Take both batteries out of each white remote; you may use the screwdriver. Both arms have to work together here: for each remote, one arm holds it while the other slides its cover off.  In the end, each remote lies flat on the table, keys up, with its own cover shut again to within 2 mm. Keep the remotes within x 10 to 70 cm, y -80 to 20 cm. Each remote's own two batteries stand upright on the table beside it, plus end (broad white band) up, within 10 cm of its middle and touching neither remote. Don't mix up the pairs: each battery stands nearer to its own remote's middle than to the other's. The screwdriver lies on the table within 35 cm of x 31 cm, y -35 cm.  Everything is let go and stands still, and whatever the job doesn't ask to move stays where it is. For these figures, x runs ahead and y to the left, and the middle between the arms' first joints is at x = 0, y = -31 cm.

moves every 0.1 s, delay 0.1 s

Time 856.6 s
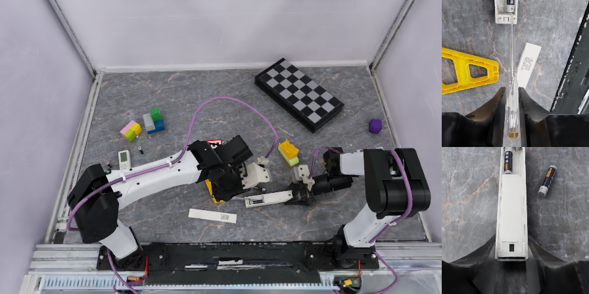C560 R535733336409540490490500599029 L494712333534594499510496401013

R502504497 L509500515517527505490
R502504497 L511499516516527506490
R502504497 L513499517516527507490
R502504497 L513501517516526508490
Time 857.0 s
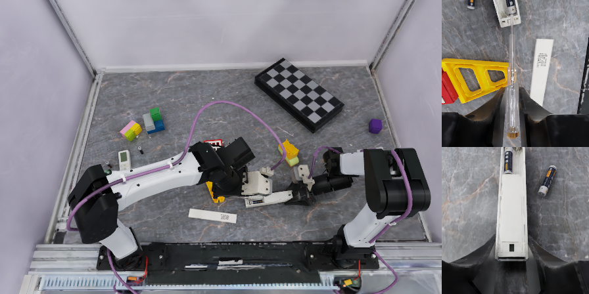C560 R535733336409540490490500599029 L496711336532595503484508402013

R502504497 L512504515516526509490
R502504497 L512504514515526509490
R502504497 L514502515515526509490
R502504497 L515502516515526508490
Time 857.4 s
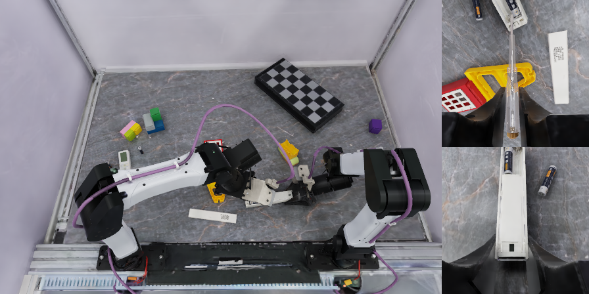C560 R535733336409540490490500599029 L499711338528596506457519412013

R502504497 L515503517513527508490
R502504497 L515504517510528508490
R502504497 L516505519507527508490
R502504497 L515506518505525507490
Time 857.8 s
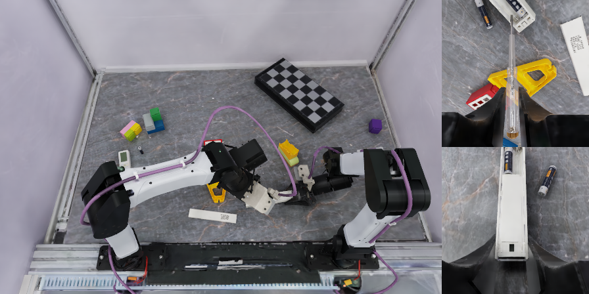C560 R535733336409540490490500599029 L502710341526596508438523425013

R502504497 L512507515503522507490
R502504497 L510508512501518506490
R502504497 L510508510500517505490
R502504497 L511509509499515505490
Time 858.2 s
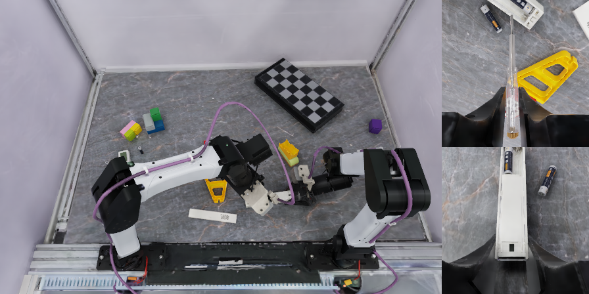C560 R535733336409540490490500599029 L505710344523597506422522442013

R502504497 L511509509499515505490
R502504497 L509509507499511504490
R502504497 L507509504499508503490
R502504497 L504508502499504503490
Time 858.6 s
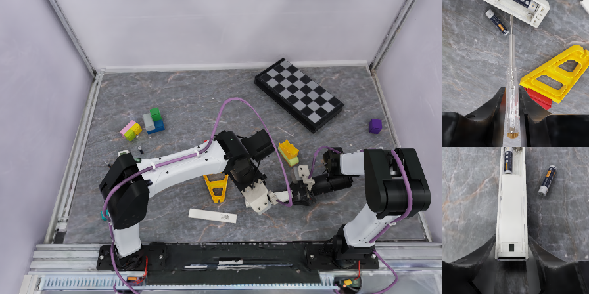C560 R535733336409540490490500599029 L507711346522597503416521450013

R502504497 L504507502499502502490
R502504497 L504507503
R502504497 L505507503
R502504497 L504507503
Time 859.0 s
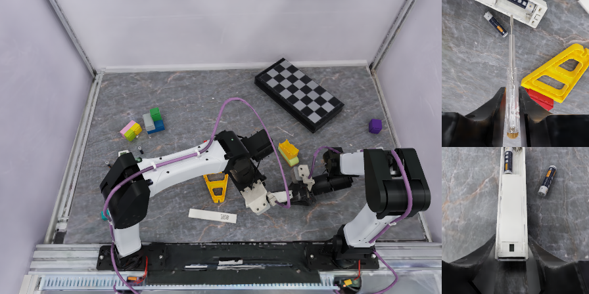C560 R535733336409540490490500599029 L508711346521598502414520453013

R502504497 L502505502
R502504497
R502504497
R502504497
